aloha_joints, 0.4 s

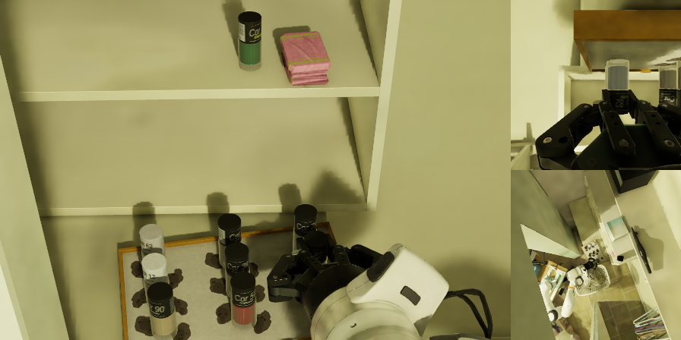R joints -26 75 105 -120 -127 133 63, 596 -412 872, 79 -51 -33, 54 84 0, 26. Camera 169 65 1504, 57 -52 -63, -68 -74 -1
[-0.445, 1.308, 1.841, -2.097, -2.222, 2.315, 1.102, 0.30]

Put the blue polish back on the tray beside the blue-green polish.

[-0.448, 1.311, 1.841, -2.101, -2.218, 2.323, 1.094, 0.54]
